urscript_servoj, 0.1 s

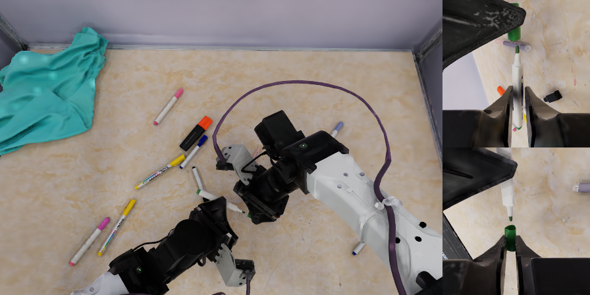R joints 28 109 82 -59 -31 -31, 267 -84 80, -20 50 -85, 82 -39 -42, 11. L joints -53 93 39 21 -2 75, 285 -14 79, 52 -65 -55, -53 27 -81, 12. Camera 163 -17 747, 36 1 -93, 1 -100 -1
servoj([0.4848, 1.8960, 1.4234, -1.0238, -0.5351, -0.5428]) # right
rq_move(222) # right
servoj([-0.9256, 1.6257, 0.6754, 0.3724, -0.0288, 1.3106]) # left
rq_move(220) # left

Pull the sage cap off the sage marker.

servoj([0.4848, 1.8971, 1.4242, -1.0231, -0.5486, -0.5333]) # right
rq_move(255) # right
servoj([-0.9238, 1.6244, 0.6724, 0.3808, -0.0164, 1.3136]) # left
rq_move(255) # left
